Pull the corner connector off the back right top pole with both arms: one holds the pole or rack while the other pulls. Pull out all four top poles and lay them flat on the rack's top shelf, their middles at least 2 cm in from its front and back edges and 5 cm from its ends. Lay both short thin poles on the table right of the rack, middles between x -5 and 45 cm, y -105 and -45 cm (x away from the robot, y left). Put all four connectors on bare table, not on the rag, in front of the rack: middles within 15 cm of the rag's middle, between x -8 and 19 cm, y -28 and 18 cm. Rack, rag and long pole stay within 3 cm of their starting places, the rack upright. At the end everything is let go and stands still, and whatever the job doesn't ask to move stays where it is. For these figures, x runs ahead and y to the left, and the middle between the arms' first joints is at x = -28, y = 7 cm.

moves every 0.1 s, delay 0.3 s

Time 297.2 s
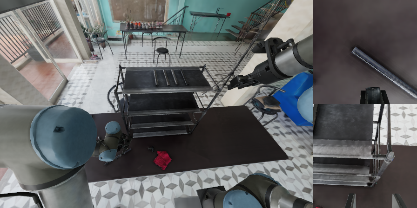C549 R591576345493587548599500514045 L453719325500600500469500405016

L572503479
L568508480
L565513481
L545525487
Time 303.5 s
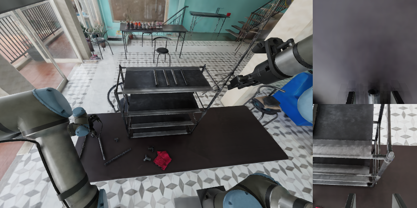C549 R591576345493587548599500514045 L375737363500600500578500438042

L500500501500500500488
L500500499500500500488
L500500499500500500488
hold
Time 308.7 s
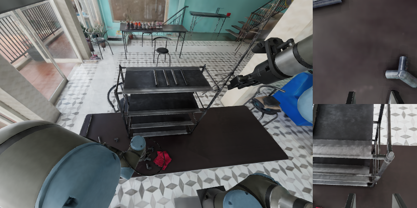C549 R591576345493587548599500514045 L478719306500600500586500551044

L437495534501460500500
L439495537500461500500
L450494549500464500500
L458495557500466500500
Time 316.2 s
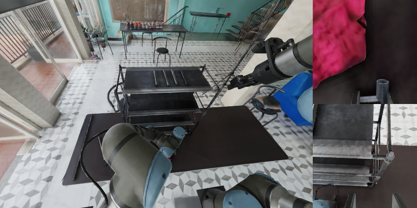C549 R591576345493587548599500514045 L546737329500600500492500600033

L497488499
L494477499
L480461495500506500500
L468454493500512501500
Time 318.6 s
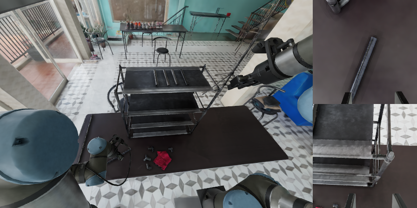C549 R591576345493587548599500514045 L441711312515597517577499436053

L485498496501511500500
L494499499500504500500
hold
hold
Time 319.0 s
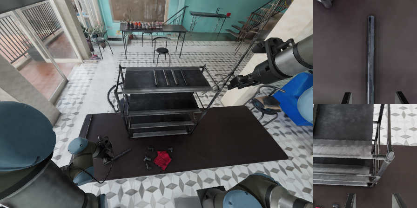C549 R591576345493587548599500514045 L429710310521597514555500416053

hold
hold
L502511500
L505523502
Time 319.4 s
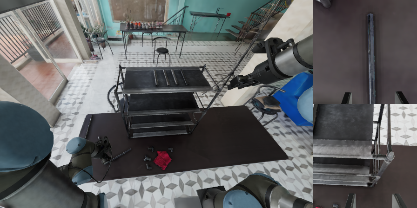C549 R591576345493587548599500514045 L429710310521597514556500417053

L511544505
L514557507
L513555506
L510544505
L506526504
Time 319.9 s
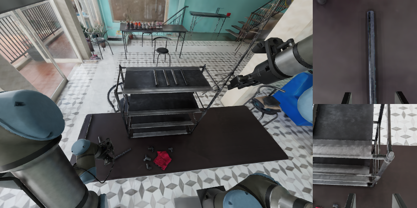C549 R591576345493587548599500514045 L432724312521597514556500417053

L504518502
L502507501
L501504501
L500500501
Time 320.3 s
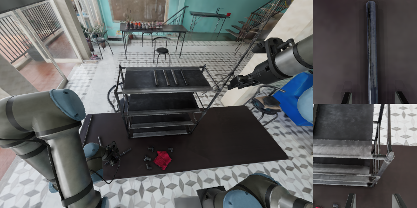C549 R591576345493587548599500514045 L435736313521597514556500417053

hold
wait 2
L500500500500500500460
L500500500500500500460
L501499500500500500460
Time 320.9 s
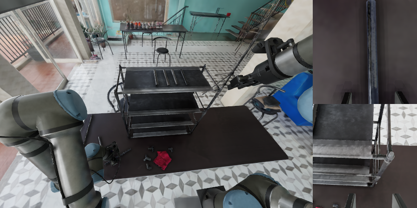C549 R591576345493587548599500514045 L435737313521597514556500417053

L501499501500500500466
L501499500500500500481
L500500500500500500489
L500500500500500500490
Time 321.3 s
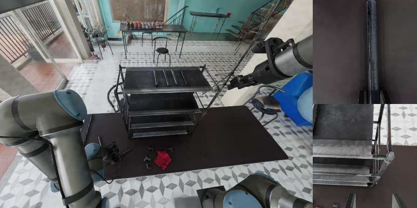C549 R591576345493587548599500514045 L436737313521597514556500417011

L500500500500500500490
L504491500
L508481500
L524466500
L535457501500501500490
L555464501500503500490
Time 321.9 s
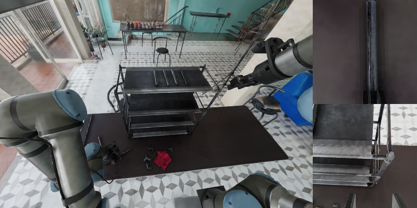C549 R591576345493587548599500514045 L437734313521597514556500417011

L566477501500503500490
L575491501500503500490
L575494502500503500490
L576497502500504500490
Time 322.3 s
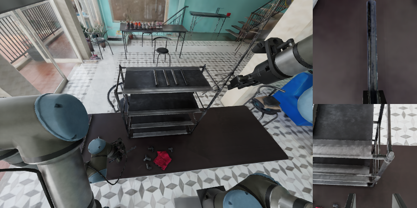C549 R591576345493587548599500514045 L454721313522597513554500416011

L576498501500504500490
L576499500500504500490
L576499500500503500490
L576500501500503500490
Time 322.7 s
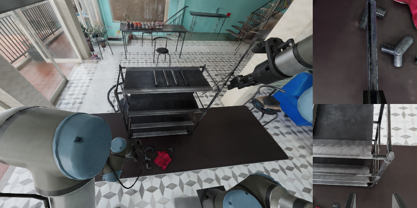C549 R591576345493587548599500514045 L482719314522597513550500413011

L576500501500503500490
L576501501500504500490
L576501500500504500490
L575502500500504500490
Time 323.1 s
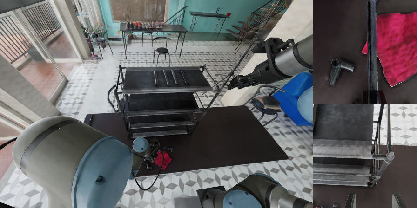C549 R591576345493587548599500514045 L510719314523597512546500411011

L575502500499503500490
L575501501499503500490
L576501501500503500490
L576502500500504500490
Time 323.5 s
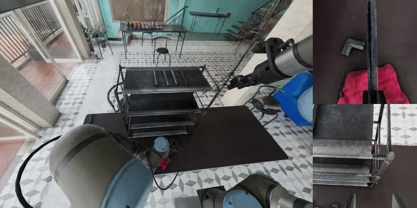C549 R591576345493587548599500514045 L538719315524597511542500409011

L576502500500504500490
L575502500499504500490
L575502500500503501490
L575504500500503501490
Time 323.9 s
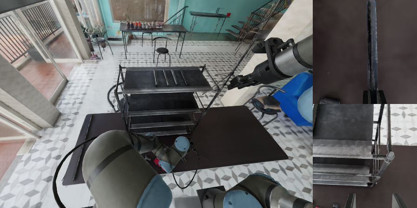C549 R591576345493587548599500514045 L566719315524597510538500407011

L575504500500503500490
L575504500500504500490
L575504500500504500490
L572509500500504501490
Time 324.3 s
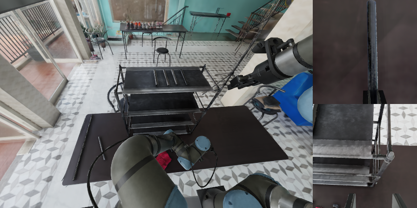C549 R591576345493587548599500514045 L594719315524597509534500406011

L568514500
L548525499499502500490
L530534499
L510536499
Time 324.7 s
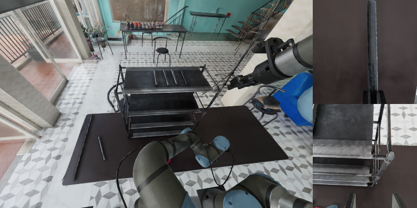C549 R591576345493587548599500514045 L621721316524597508530500405011

L504531499
L499522498
L500516499
L500508499
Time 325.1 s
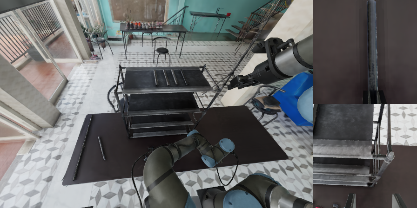C549 R591576345493587548599500514045 L629732316525597507529500404011

L501505499
hold
L500502499
L499502499
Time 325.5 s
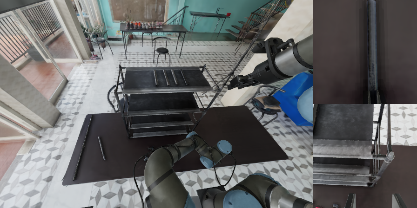C549 R591576345493587548599500514045 L629736316525597507529500404011

L499502499
hold
hold
L500500500500500500534
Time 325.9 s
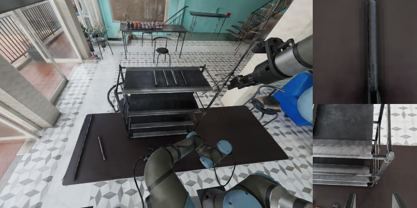C549 R591576345493587548599500514045 L629736315525597507529500404011

L500499500500500500534
L500499500500500500533
L500498500500500500521
L496489500500500500508
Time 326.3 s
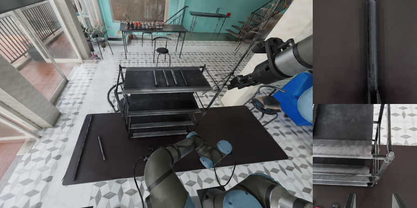C549 R591576345493587548599500514045 L629736315525597507529500404024

L491479500
L477463501501498500500
L465455503501496500500
L446461504500491500500
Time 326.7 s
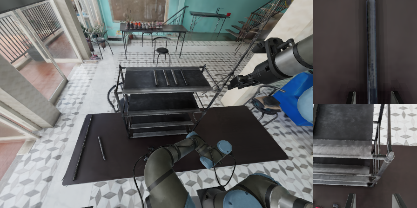C549 R591576345493587548599500514045 L627733315525597507529499404044

L435474504500487500500
L425487504500483500500
L425490504501482500500
L425494505500481499500
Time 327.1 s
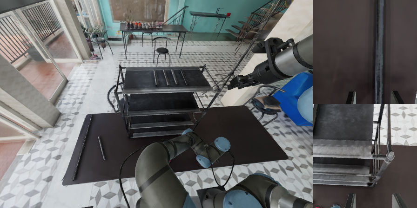C549 R591576345493587548599500514045 L610721315523597509538500407044

L425494504500481499500
L424494504500481500500
L424494504501482500500
L424494504501482500500
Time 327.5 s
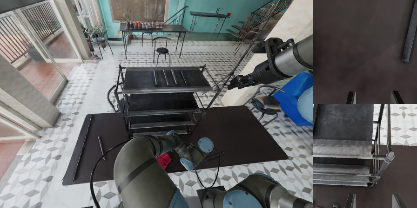C549 R591576345493587548599500514045 L582719316521597514558499419044

L424495504500482500500
L425494504500481500500
L425495504500481500500
L424495503501481500500
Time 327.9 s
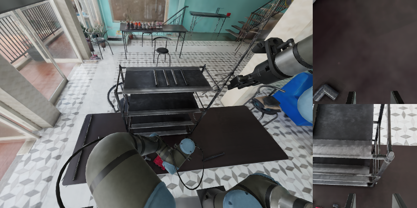C549 R591576345493587548599500514045 L554717317517597519575500434044

L424495503500482500500
L424495503500482500500
L424495503500482499500
L424495503501482500500
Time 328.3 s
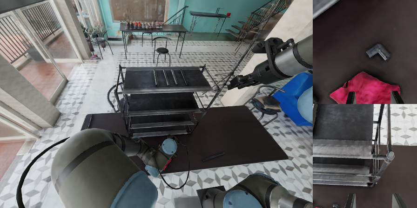C549 R591576345493587548599500514045 L526716318511597523589500454044

L424495503501481500500
L424496503500481500500
L424496503500481500500
L423496503500482500500
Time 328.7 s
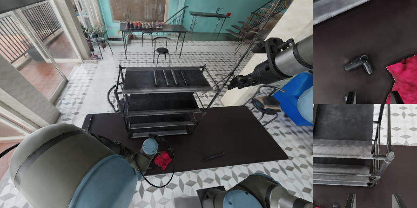C549 R591576345493587548599500514045 L498714319506597525597500475044

L423495503500482500500
L423496503500482500500
L425496502500482500500
L424496502501482500500
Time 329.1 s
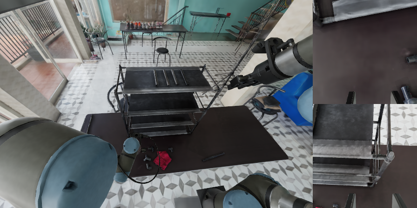C549 R591576345493587548599500514045 L470713320500597525600500499044

L424495502501482500500
L423496502500481500500
L424496502500481500500
L429497502500483500500
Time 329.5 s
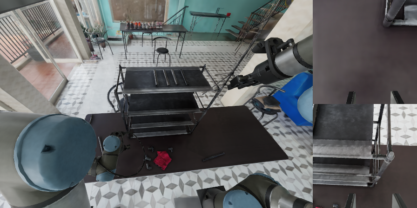C549 R591576345493587548599500514045 L442712321494597525598500522044

L434496501500485500500
L451497501500488500500
L465498500500491500500
L484499501500496500500
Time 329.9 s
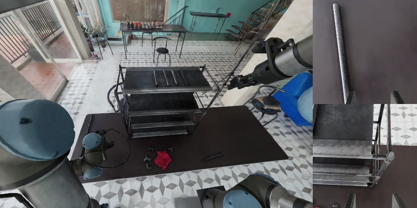C549 R591576345493587548599500514045 L416711322489597523590500543044

L492499501
hold
hold
hold
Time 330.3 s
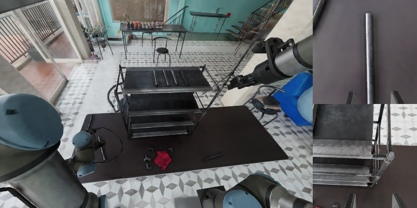C549 R591576345493587548599500514045 L407710322487597522587500549044

L498511503501500500506
L496523506500500500506
L493545511500500500506
L491557515
L492556513
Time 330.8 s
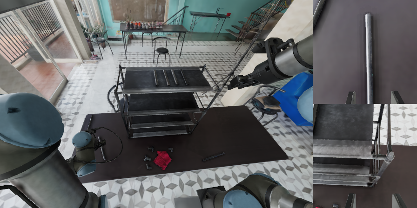C549 R591576345493587548599500514045 L406714323487597523587500549050

L494544510
L497527506
L498519504
L499508501
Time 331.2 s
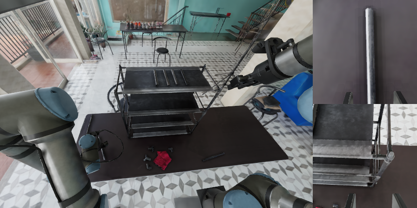C549 R591576345493587548599500514045 L404732328487597523587500549051

L500504500
hold
hold
hold
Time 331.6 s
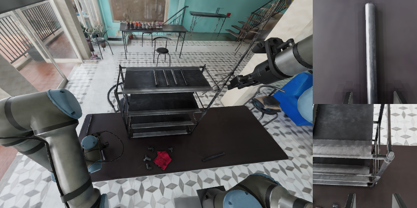C549 R591576345493587548599500514045 L403737329487597523587500549051

L500500500500500500460
L500500500500500500460
L499500500500500500460
L499500501500500500468
L499500501500500500483
